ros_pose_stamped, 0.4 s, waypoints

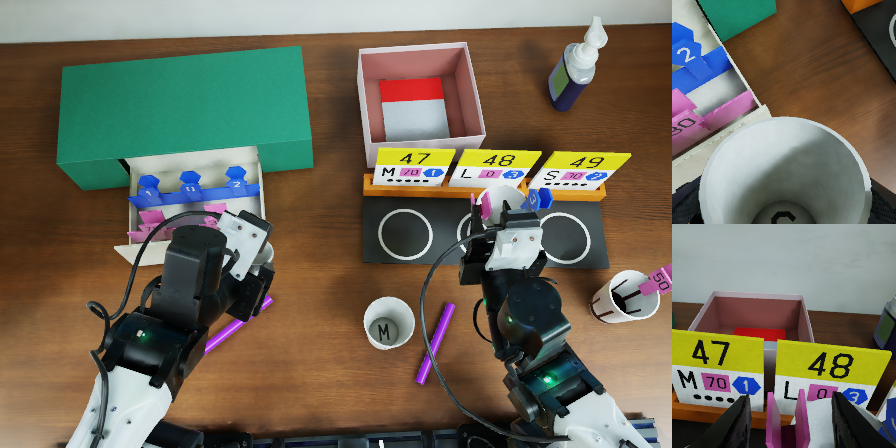R 300 -191 194, 99 -1 -17, 1 -100 8, 37. L 262 142 150, 60 -28 -75, -46 -89 -4, 61. Camera 26 38 897, 35 -2 -93, -4 -100 1
right_pose: {position: {x: 0.3003, y: -0.1911, z: 0.1941}, orientation: {x: 0.763, y: 0.029, z: 0.645, w: 0.028}}
right_gripper: {position: 0.0371}
left_pose: {position: {x: 0.2616, y: 0.1421, z: 0.1498}, orientation: {x: 0.906, y: -0.230, z: 0.350, w: 0.068}}
left_gripper: {position: 0.0612}

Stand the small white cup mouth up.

right_gripper: {position: 0.0381}
left_pose: {position: {x: 0.2909, y: 0.0647, z: 0.1306}, orientation: {x: 0.861, y: -0.134, z: 0.484, w: 0.083}}
left_gripper: {position: 0.0563}
